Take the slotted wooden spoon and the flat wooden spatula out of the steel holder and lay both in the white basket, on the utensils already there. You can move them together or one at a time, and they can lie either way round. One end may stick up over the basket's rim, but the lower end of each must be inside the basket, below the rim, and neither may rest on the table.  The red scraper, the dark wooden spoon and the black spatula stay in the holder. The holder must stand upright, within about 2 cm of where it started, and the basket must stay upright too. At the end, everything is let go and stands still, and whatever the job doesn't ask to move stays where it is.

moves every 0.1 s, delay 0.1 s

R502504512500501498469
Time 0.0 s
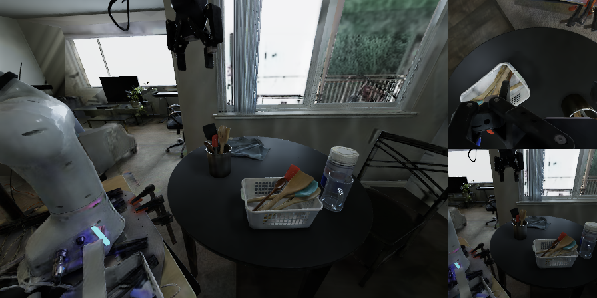C527 R482503358499600491421505561087e377449308

R503509524499503497469
R506517544498506494472
R507524561498508493482
R509530574497510491492
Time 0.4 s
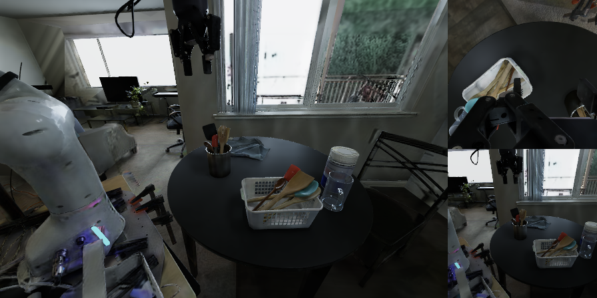C527 R483505364503600491423509563060e378449310

R511533580497511491500
R512535582497512491500
R513536583497512491500
R513536582497512490500
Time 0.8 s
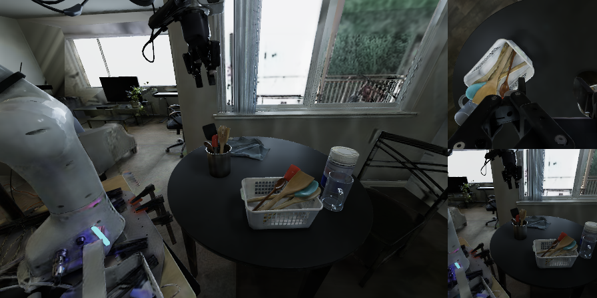C527 R486515387513598487430518569056e384445318

R515535582497512490500
R518533582496512489500
R519533582496512489500
R520535583496513489500
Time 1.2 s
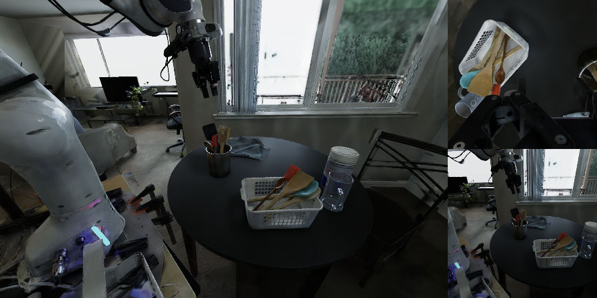C527 R487526410522596483441527576056e395442331

R521537584496513489500
R521539585496513488500
R521540586497513488500
R520543586497513488500
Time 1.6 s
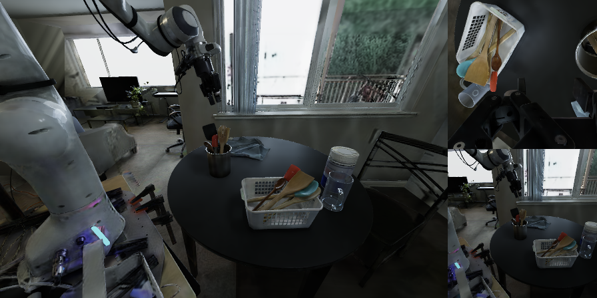C527 R490537432531592477453536581056e409443347

R520544584496513489500
R519545582495514489500
R519546582495515488500
R519547579495515488500
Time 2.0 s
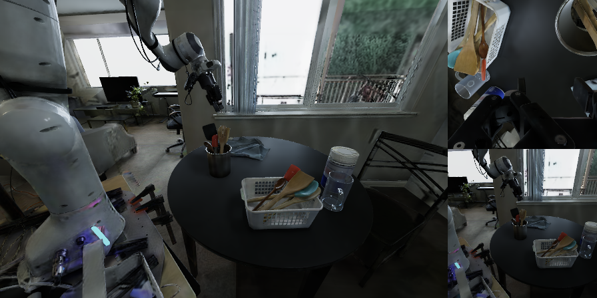C527 R494550454539588471466542584056e425453367

R519548577495514488500
R518544566496513489500
R517538557496512490500
R515523539497509492500
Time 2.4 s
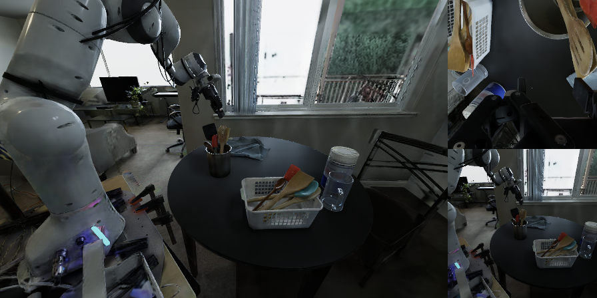C527 R496564474544582464480548586056e433471388

R512510524498506494500
R510499513499504496500
R508493506499503497500
R507491502499503497500
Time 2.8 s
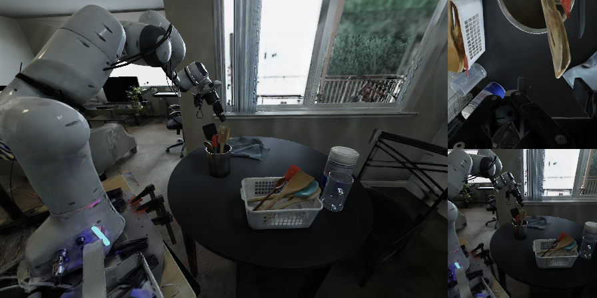C527 R498570481545580461486549586056e434483397

R505493501498502498500
R503496501
R501500502
R501501501
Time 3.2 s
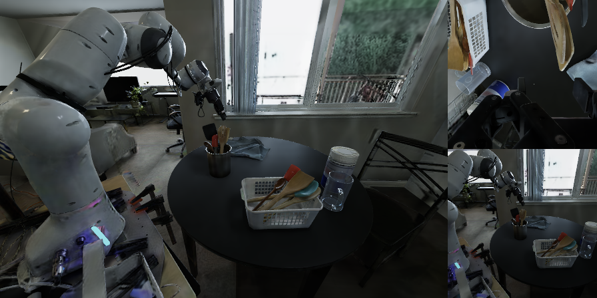C527 R499568481546579460489550586056e433484398

hold
hold
hold
hold
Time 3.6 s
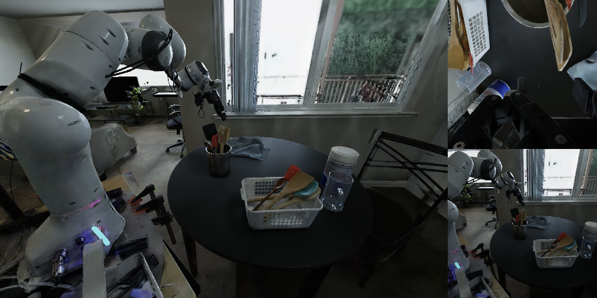C527 R499569482546579459489551585056e433486399

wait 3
R500509501
R500518503500498500500
R501531501500497500500
R502542500501496500500
R503545494501496500500
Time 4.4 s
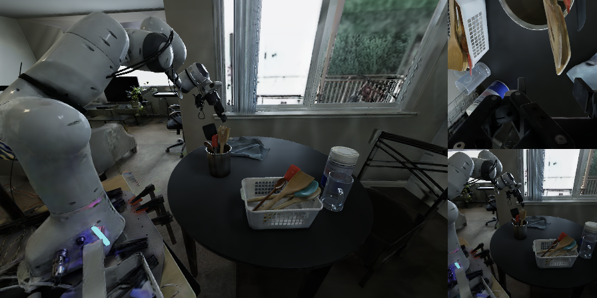C527 R499572482546578459488552585056e434487399

R504544488502497500500
R504535485
R503526485
R501515489503500499460
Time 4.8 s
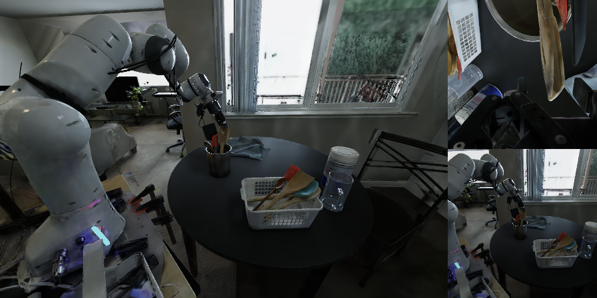C527 R501584479547578459485553584056e435489399

R499507493503500499460
R497502496503501499460
R497499497503501499460
R497499498503501499467
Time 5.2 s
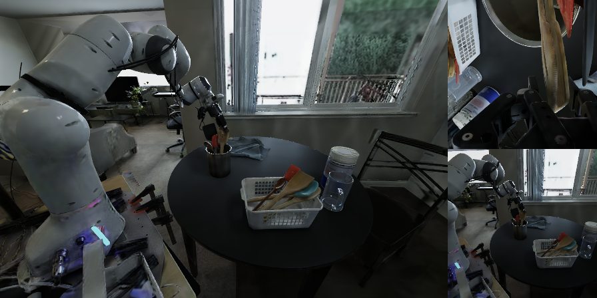C527 R501587477547578459484553583029e436488399

R497499498503501499476
R497500497503501499486
R498501496502500499488
R499501497501500500489
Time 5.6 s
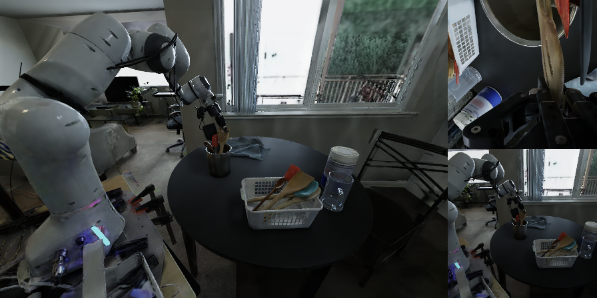C527 R501587478547579461485551585011e436487398

R499502498500500500489
R500502499
R500503499
R500503500
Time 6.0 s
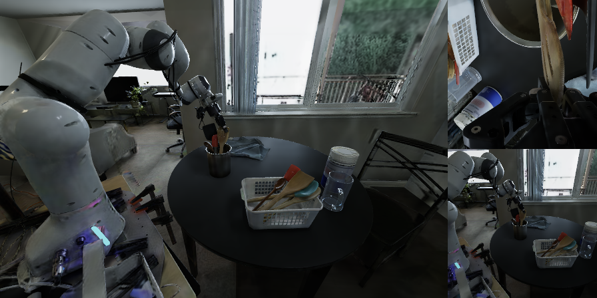C527 R501587477548579461485551585011e436485397

R500503500
R500503500
R500503500
R500503500
R500503500
R500502500
R500502500
R500502500
R500502500
R500502500
R500502500
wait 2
R502493503
R503485506
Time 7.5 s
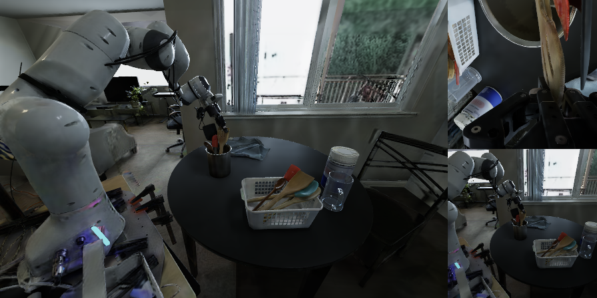C527 R501587477548579461485551585011e436486397

R506470511
R508456517
R510436523
R509424527
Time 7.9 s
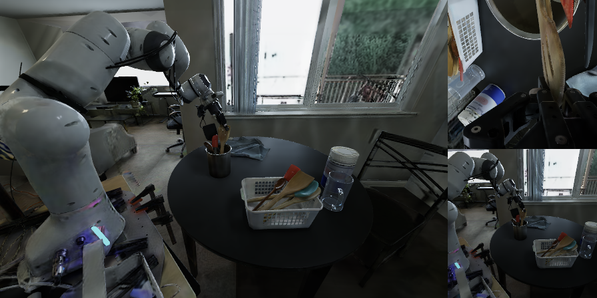C527 R503582478548578460487552585011e435486398

R504414525
R500409523501499503490
R491409511501499503490
R484410499501499503490
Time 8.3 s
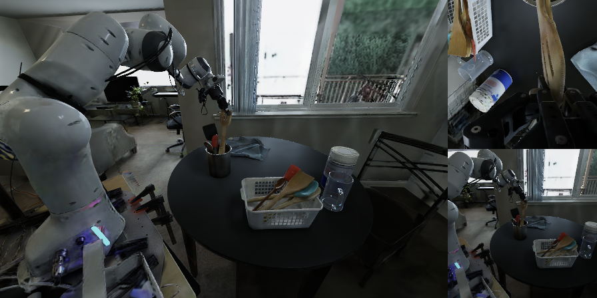C527 R505560483549577460488552585011e433486398

R495424474501502504490
R509435453501505504490
R529454436500507505490
R541470425500508506490
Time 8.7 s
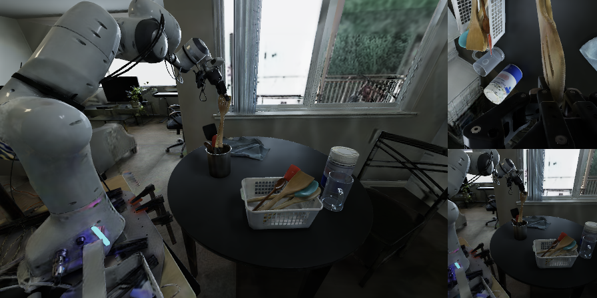C527 R505541479547578459491551586011e432480395

R548483422500509506490
R549491425501509506490
R548495430501508505490
R547497434502507505490
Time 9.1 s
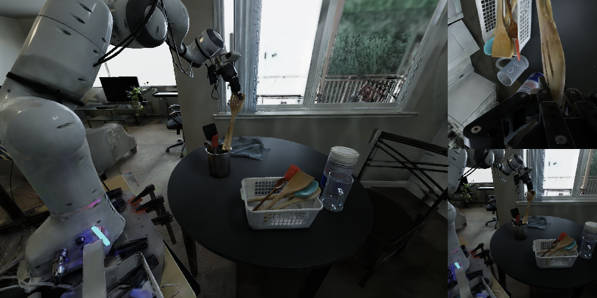C527 R522538457538579451500553585011e437472386

R546499437502507505490
R547500438503508505490
R547502438503508505490
R547504439504508505490
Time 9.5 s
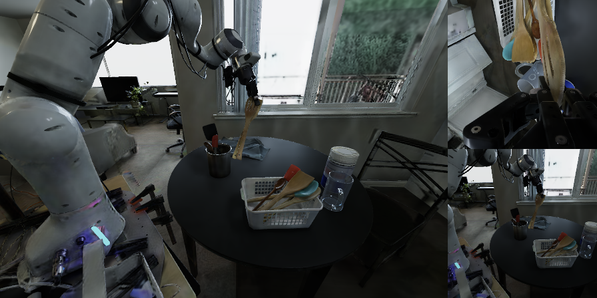C527 R538541436529579446508554584011e444471380

R547508441504508505490
R548513443504508505490
R548519445503509504490
R548523447503509504490
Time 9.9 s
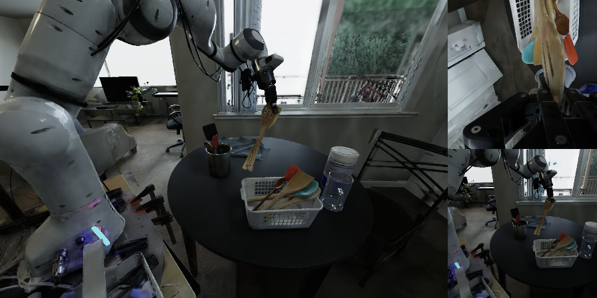C527 R553545415520580443515555582011e451472375

R545526453504509504490
R543527459504508504490
R536524468504507503490
R531521476504505502490
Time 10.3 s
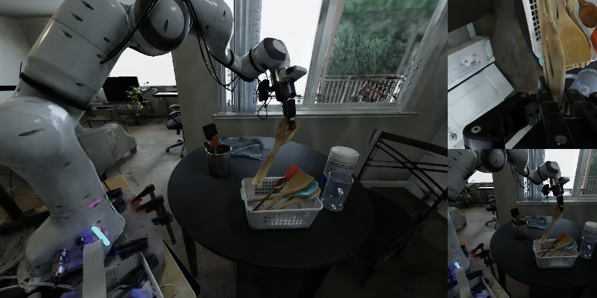C527 R564555397510580441523556580011e459479373

R522510489504503501490
R515500500504500500490
R510492507505499500490
R507488509505498500490
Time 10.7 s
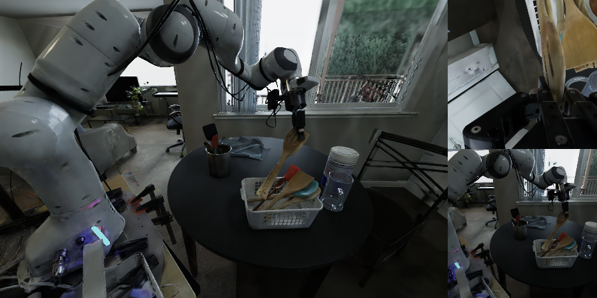C527 R569562391506580440526557578011e464485372

R506488508504498500490
R505489507504498500490
R504491505503498500490
R502494502
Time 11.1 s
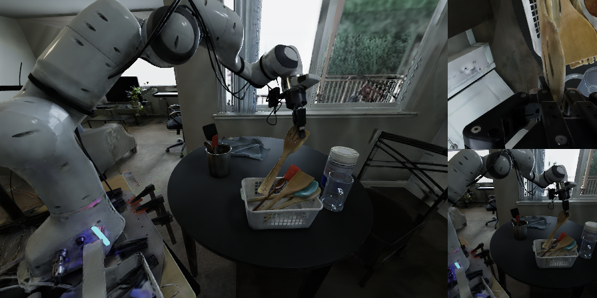C527 R571560393507581442526555580011e464485372

R501497500
R500499498
hold
hold
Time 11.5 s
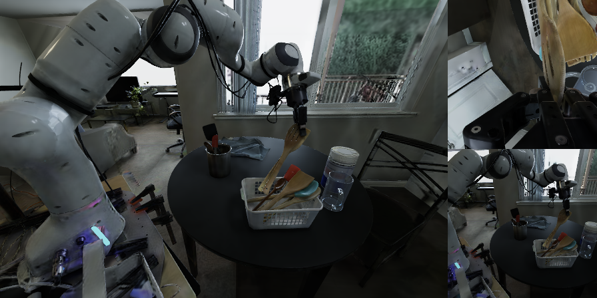C527 R571559393507582443525554581011e464485372

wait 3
R498500499
R496510497500501501490
R494519496
R491532494500501502490
R489541492
R487550491499502502490
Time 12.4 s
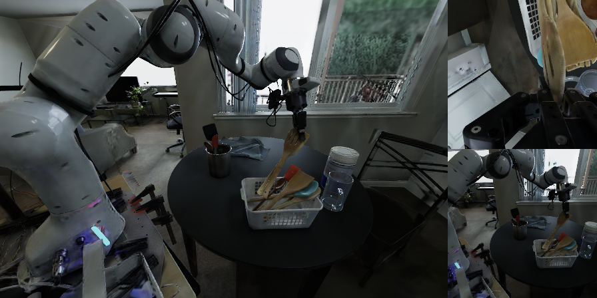C527 R570565392506582444523554581011e464485371

R485556491499503501490
R486559493499503501490
R488562496499503500490
R502553491499503500490
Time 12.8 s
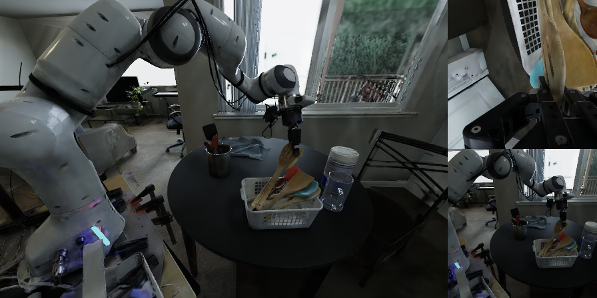C527 R566580390503582443521555581011e465486371

R515544486499503499490
R524533484499503498490
R529526485500502497490
R527521490
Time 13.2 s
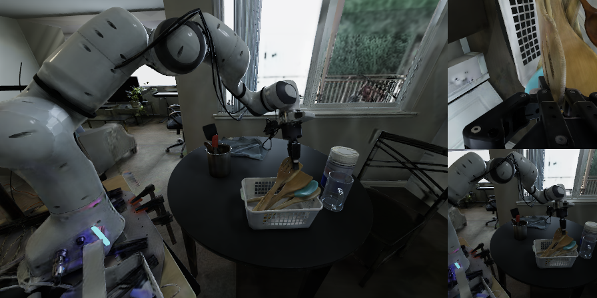C527 R567591384501582442521556580011e467491371

R524520494
R518517499
R514513502
R511511504
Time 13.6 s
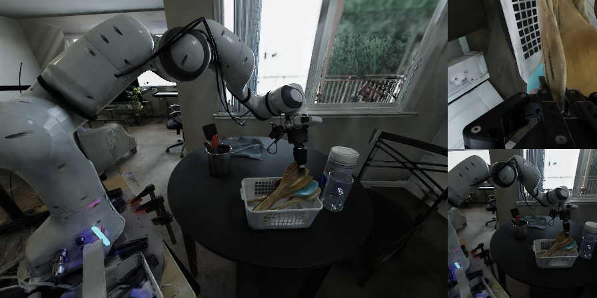C527 R572594381502582442522556580011e470494370

R509509505
R508509505
R508509505
R508508504
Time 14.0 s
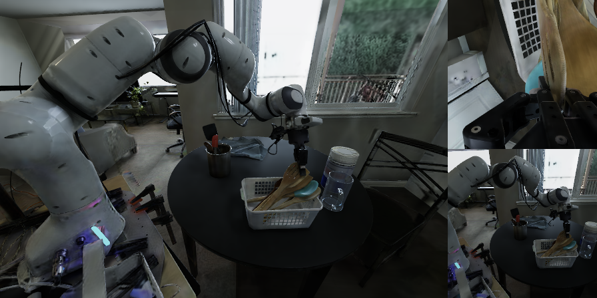C527 R572595381502582442522556580011e470496370

R506506504
R504503503
R502500502
R501498502
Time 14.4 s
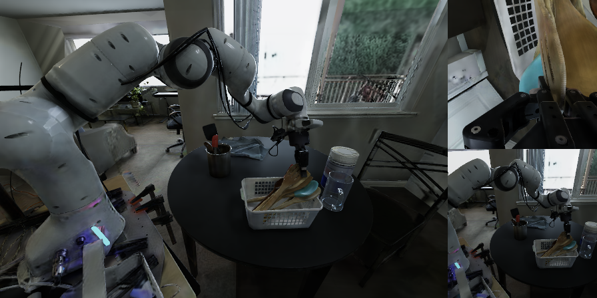C527 R574597382503582442522556580012e471499370

R500497501
R499497501
R499497501
R499497500
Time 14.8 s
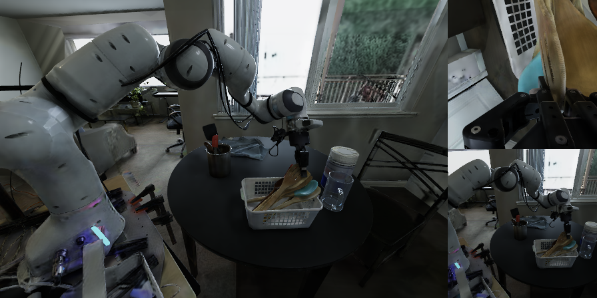C527 R574598382503582442522556580012e471499371

R499497500
R498498499
R498498499
R498498499
R498498499500501500516
R498499499500501500516
R498499499500501501516
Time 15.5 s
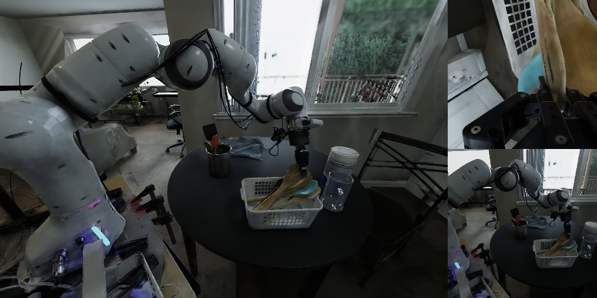C527 R575597382503582442524555580016e471499371

R498499499500500501508
R498499499
R497500499
R497500499
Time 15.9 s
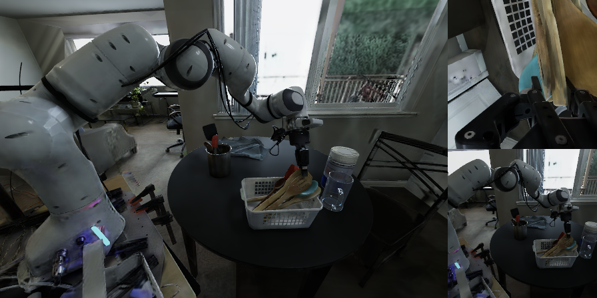C527 R575597382503582443524555580028e471499371

R497500499
R497500499
R498500499
hold
R503493502
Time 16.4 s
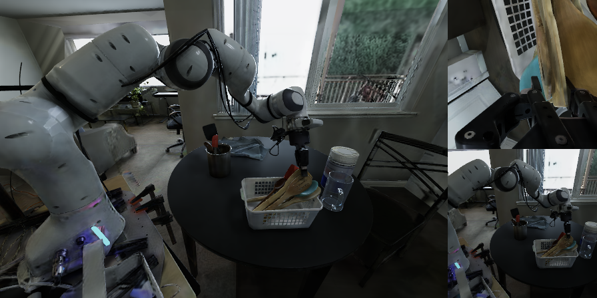C527 R574597382503582442524555580028e471499371

R506487505
R509472508
R512460510
R504448507500498500540
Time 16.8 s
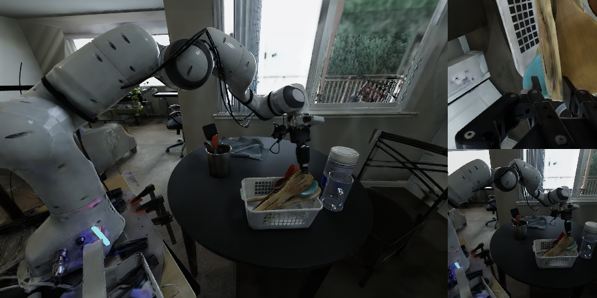C527 R575593383502582442524556579028e471499371

R496441503500498500540
R487443497500499501540
R480448492500499501540
R481467491500499501538
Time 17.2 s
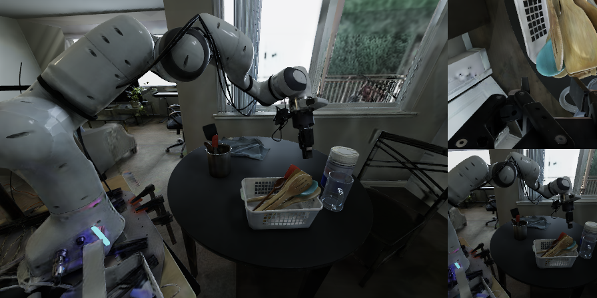C527 R575577385503582443524555580054e469493370

R485483492500499501529
R489496493499499501520
R494502495499499501512
R497503497
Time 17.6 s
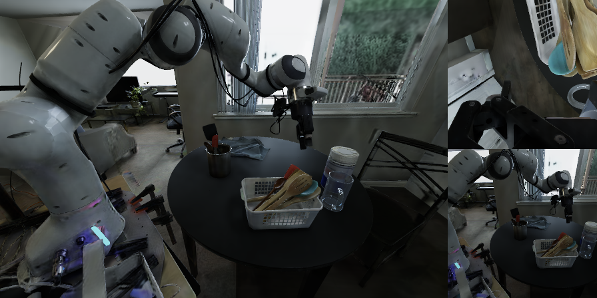C527 R572570383502582443524555580086e466486369

R499502498
hold
R502498499
R502498500
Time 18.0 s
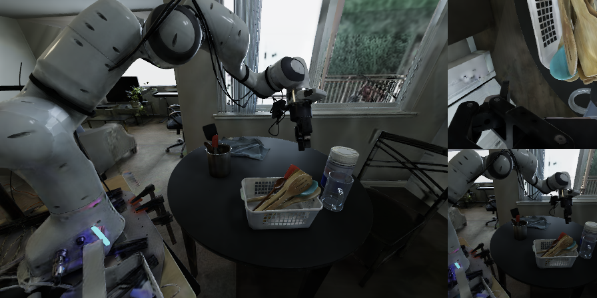C527 R570571383501581442524556579087e466485369

R502498500
hold
hold
hold
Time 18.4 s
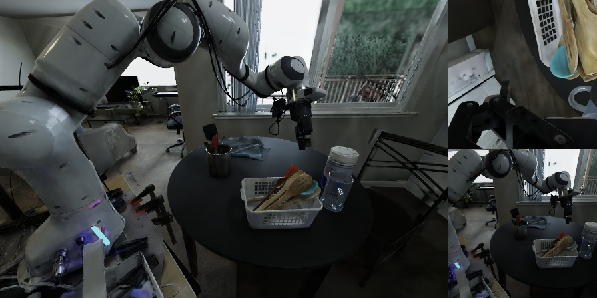C527 R571570383502582442524556580087e465485369

hold
hold
hold
hold
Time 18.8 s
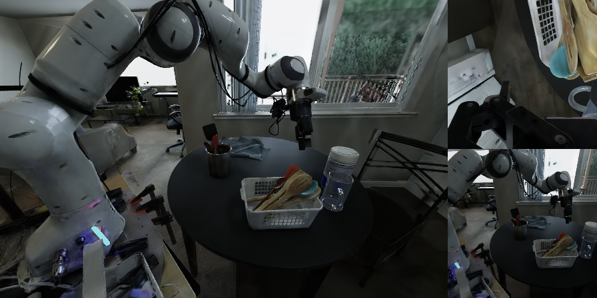C527 R571570383502582442523556580087e465485369

hold
hold
hold
hold
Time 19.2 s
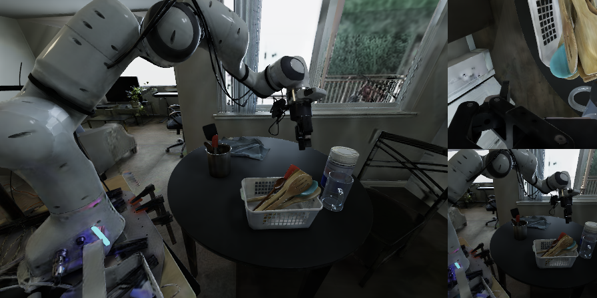C527 R571570383502582442523556580087e465485369

hold
hold
hold
hold
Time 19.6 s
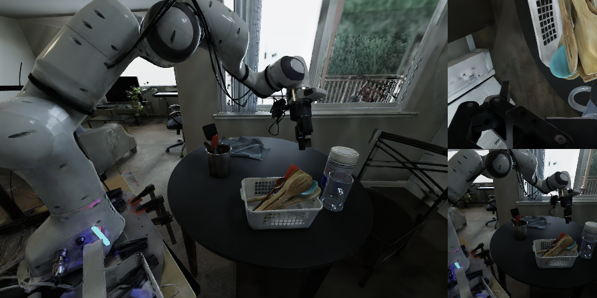C527 R571570383502582442523556580087e465485369

done
